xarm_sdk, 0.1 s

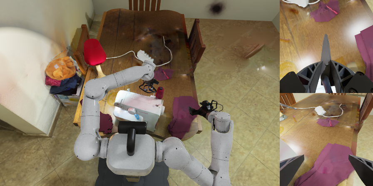R 357 -413 267, 73 31 -61, 38 -92 -2, 89. L 516 -90 287, 32 -13 -94, -39 -92 0, 24. Camera -182 -26 1272, 53 0 -85, 5 -100 3
right.set_servo_cartesian([357.3, -412.8, 266.6, -178.4, -52.2, 21.2])
right.set_gripper_position(846)
left.set_servo_cartesian([516.0, -89.9, 287.0, 180.0, -20.1, -23.1])
left.set_gripper_position(230)

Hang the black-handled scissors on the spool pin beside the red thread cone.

left.set_servo_cartesian([517.0, -92.0, 283.3, 180.0, -19.8, -23.2])
left.set_gripper_position(0)
